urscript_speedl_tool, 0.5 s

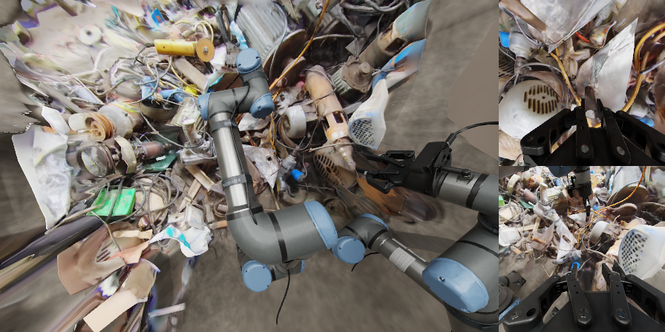R 404 476 53, -37 86 35, 68 0 73, 50. L 137 751 337, 31 95 -6, -78 30 54, 25. Camera 923, 9 99 9, 100 -9 0

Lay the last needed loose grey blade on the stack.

speedl(in_tool([0.000, 0.000, 0.000, 0.00, 0.00, 0.00]), a=5) # right
rq_move(109) # right
speedl(in_tool([0.101, -0.042, -0.100, 0.01, 0.28, -0.08]), a=5) # left
rq_move(255) # left
